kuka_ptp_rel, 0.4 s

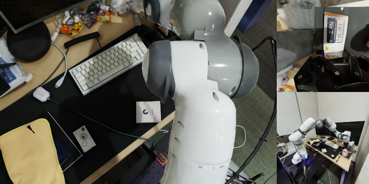R joints -51 49 4 -83 -4 133 -121, 492 -528 25, 0 0 -100, -97 25 0, 60. Camera 125 12 936, 25 -25 -93, -71 -71 0

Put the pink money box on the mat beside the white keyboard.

PTP_REL {A1 0.03, A2 -0.37, A3 0.03, A4 -0.37, A5 -0.01, A6 -0.22, A7 0.07}
GRIP(74.6)
